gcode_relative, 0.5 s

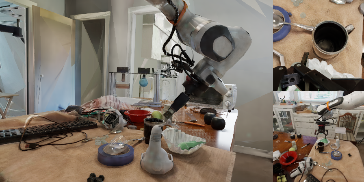R 672 2 119, -27 55 -79, 90 44 0, 84. Camera 159 -368 262, 69 72 -10, 73 -69 4

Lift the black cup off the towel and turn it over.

G91 G1 X-13.1 Y21.8 Z-32.6 A0.0 B0.0 C0.0 S84.4
